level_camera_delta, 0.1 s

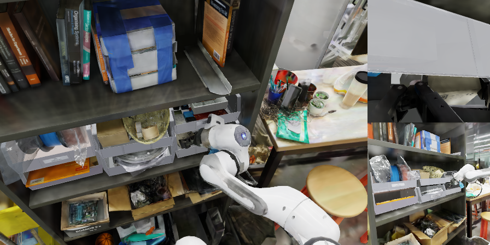R 10 893 691, -53 69 50, -75 -10 -65, 60. Camera 1329, 0 75 66, 100 0 0

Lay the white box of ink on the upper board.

R503488497507505502460
